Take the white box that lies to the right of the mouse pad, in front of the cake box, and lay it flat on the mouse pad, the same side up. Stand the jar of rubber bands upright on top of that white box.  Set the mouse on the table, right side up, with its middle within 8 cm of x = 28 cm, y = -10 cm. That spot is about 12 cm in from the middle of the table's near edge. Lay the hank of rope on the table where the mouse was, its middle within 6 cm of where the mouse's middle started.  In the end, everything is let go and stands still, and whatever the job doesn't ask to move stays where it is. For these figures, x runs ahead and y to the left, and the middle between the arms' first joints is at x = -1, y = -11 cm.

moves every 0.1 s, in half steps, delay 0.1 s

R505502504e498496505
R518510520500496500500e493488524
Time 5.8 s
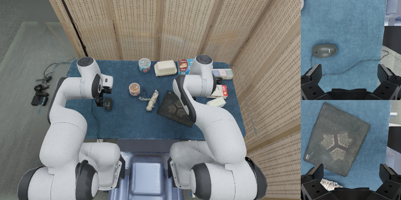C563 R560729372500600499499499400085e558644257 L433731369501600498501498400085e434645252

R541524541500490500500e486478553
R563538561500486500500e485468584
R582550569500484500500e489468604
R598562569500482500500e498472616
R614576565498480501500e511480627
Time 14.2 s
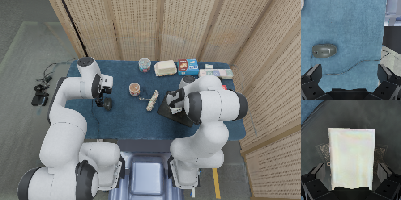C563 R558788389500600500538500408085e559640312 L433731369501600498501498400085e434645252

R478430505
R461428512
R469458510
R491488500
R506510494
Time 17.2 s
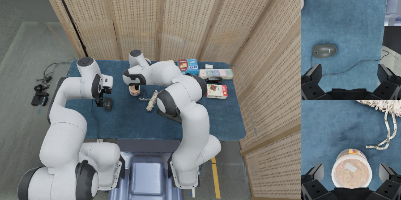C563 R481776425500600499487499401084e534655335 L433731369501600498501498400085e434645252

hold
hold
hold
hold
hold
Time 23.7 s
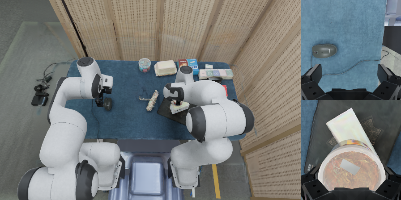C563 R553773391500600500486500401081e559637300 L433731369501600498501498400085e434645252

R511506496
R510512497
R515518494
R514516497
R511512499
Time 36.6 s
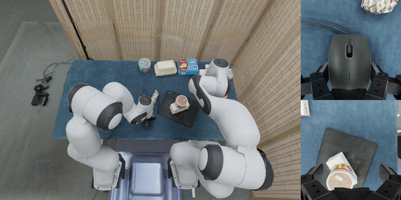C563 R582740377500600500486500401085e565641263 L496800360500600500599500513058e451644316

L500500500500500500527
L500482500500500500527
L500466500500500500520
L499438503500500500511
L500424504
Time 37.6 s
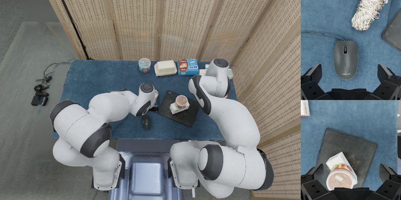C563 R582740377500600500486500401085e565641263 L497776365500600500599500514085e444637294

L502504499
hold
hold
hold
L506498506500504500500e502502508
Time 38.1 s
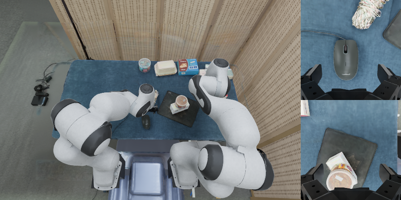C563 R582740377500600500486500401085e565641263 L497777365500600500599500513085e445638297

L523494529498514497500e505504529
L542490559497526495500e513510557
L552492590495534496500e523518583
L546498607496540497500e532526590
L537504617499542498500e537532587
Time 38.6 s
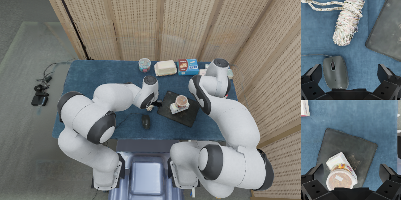C563 R582740377500600500486500401085e565641263 L507774382504600498599496487085e448641308

L523510615502540503500e542536575
L514514604504536507500e544536563
L507512583504528507500e537530546
L499508551502518503500e522520527
L496504518501506502500e508508510
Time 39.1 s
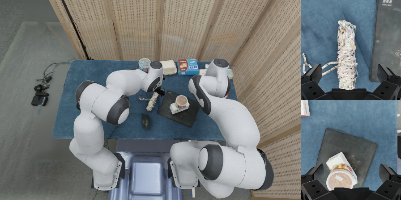C563 R582740377500600500486500401085e565641263 L511777406500600500591500458085e456648322

hold
hold
hold
hold
L499526503500500500485
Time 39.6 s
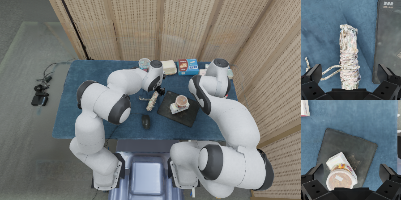C563 R582740377500600500486500401085e565641263 L511777406500600500591500458085e458649324

L497552504500500500485
L498566505500500500489
L500560504
L502544503
L502542503
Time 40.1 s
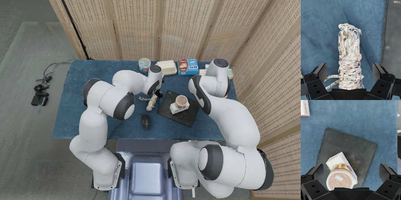C563 R582740377500600500486500401085e565641263 L510790406500600500591500459070e461654330

L502538503
L502534503
L502518503
L502514503500500500488
L501516502500500500488
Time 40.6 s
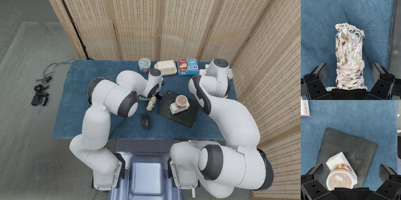C563 R582740377500600500486500401085e565641263 L510797406500600500591500459066e463657333

L503514501500500500492
L504508503500500500460
L504498503500500500460
L501498502500500500460
L500500500500500500460
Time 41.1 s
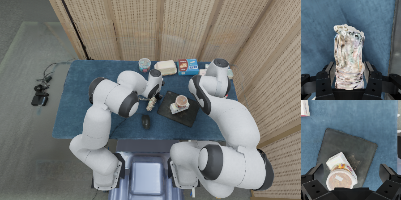C563 R582740377500600500486500401085e565641263 L510799406500600500591500459035e464658334

L500500500500500500464
L499500498500500500473
L499494498500500500475
L499488498500500500475
L500480500500500500475
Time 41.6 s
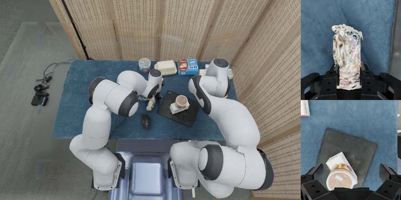C563 R582740377500600500486500401085e565641263 L510798406500600500591500459025e463657333

L500474500
L500484500
L500494500
hold
hold
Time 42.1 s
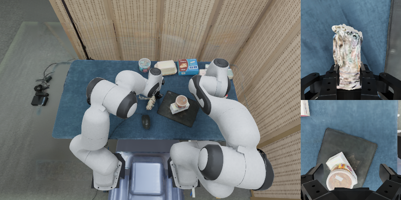C563 R582740377500600500486500401085e565641263 L510795406500600500591500459025e462655331

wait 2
L484478500
L470456499
L444456494
L433476491
L431500490
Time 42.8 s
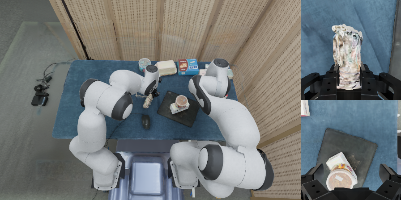C563 R582740377500600500486500401085e565641263 L500788406500600500591500459025e457651327

L434500493
L436496492
L433496491
L433500491
L433498491
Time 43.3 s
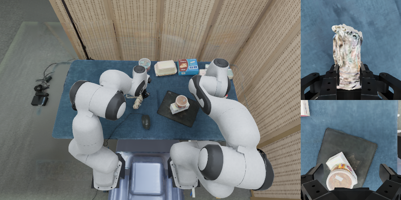C563 R582740377500600500486500401085e565641263 L483788404500600500591500459025e450647324

L434498493
L434498493
L434498493
L433498491
L433498491
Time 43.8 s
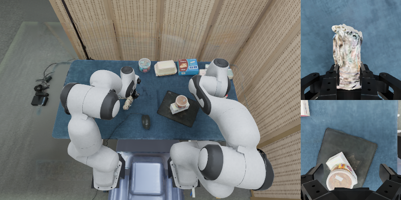C563 R582740377500600500486500401085e565641263 L465788403500600500591500459025e445645322

L433500491
L434500493
L434498493
L434498493
L434498493
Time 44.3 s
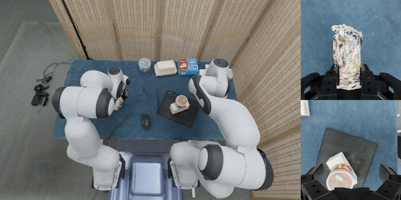C563 R582740377500600500486500401085e565641263 L447788401500600500591500459025e439644320

L434502493
L434506493
L463506495
L473512497
L476520497
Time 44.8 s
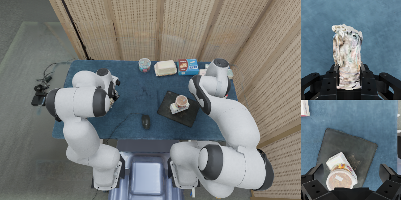C563 R582740377500600500486500401085e565641263 L434789400500600500591500459025e436643320

L461524496
L474512498
L493512499
L500516500
L496522500
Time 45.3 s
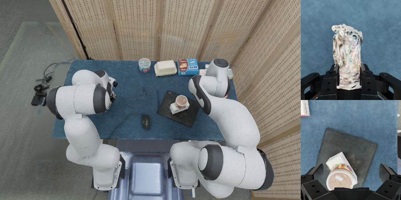C563 R582740377500600500486500401085e565641263 L428794399500600500591500459025e435645324

L494518501
L496512500
L496512500
L496514500
L497514502
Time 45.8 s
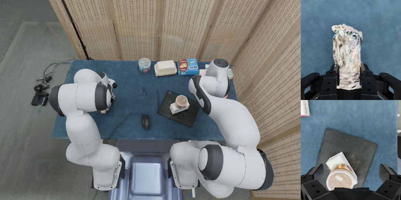C563 R582740377500600500486500401085e565641263 L427798399500600500591500459025e435647327

L498508501
hold
hold
hold
L500500500500500500540
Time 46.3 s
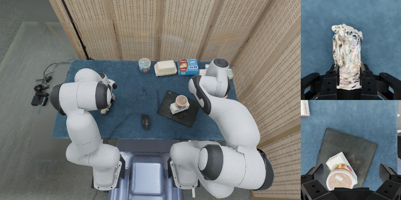C563 R582740377500600500486500401085e565641263 L426799399500600500591500459025e435647328

L500498500500500500540
L500498500500500500540
L500498500500500500535
L499488498500500500526
L500474500500500500518
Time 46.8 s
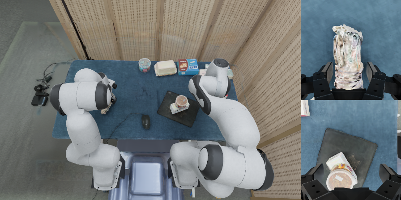C563 R582740377500600500486500401085e565641263 L427798400500600500591500459061e435646326

L499450498500500500509
L500438496
L500424496
L501418497
L499412498
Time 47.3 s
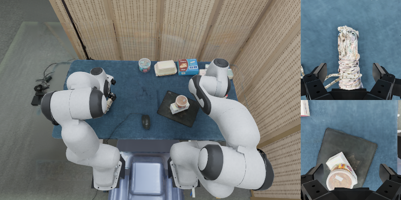C563 R582740377500600500486500401085e565641263 L427781400500600501591500458070e433641314

L499412498
L499450498
L499488498
L499514498
L499506503
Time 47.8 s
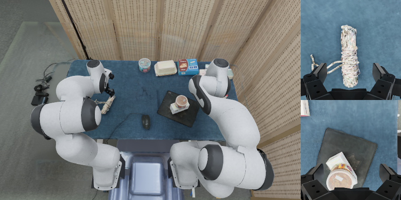C563 R582740377500600500486500401085e565641263 L426770399500600500591500459070e431638303

hold
hold
hold
hold
hold
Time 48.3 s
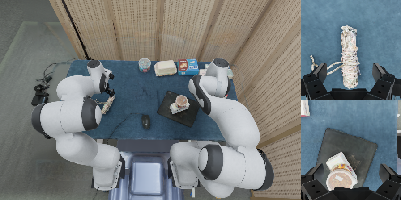C563 R582740377500600500486500401085e565641263 L427770400500600500591500459070e431638304

hold
hold
hold
hold
hold
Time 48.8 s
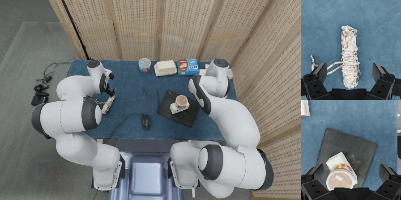C563 R582740377500600500486500401085e565641263 L426770400500600500591500459070e431638304

hold
hold
hold
hold
hold
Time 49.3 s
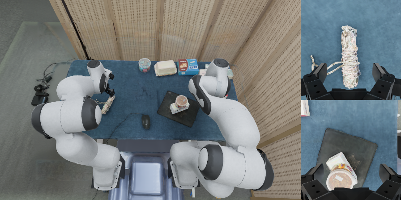C563 R582740377500600500486500401085e565641263 L426770400500600500591500459070e431638304

done
